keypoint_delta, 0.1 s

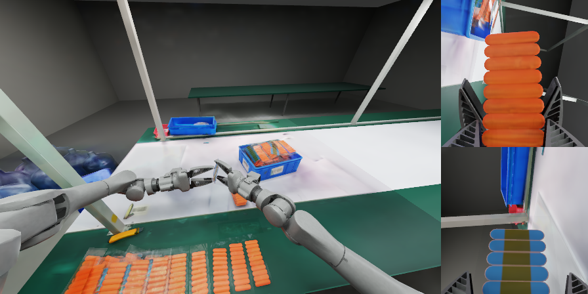R -21 467 479, -62 21 76, 7 98 -21, 87. L -47 459 440, 97 -2 23, -7 -98 20, 59. Base. Camera 733, -1 56 83, 100 2 0

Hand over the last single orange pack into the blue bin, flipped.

R498500500501504500500495501 L500500500500505499500494501
